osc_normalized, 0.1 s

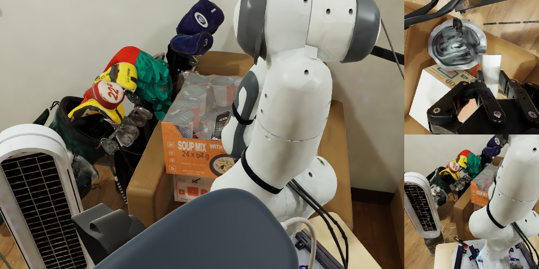R 295 -143 151, 5 -7 -100, 21 98 -6, 31. Camera -429 326 1045, 70 -28 -66, -38 -93 0

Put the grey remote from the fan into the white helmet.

[-0.016, -0.105, -0.149, 0.000, 0.000, 0.000, 1.00]
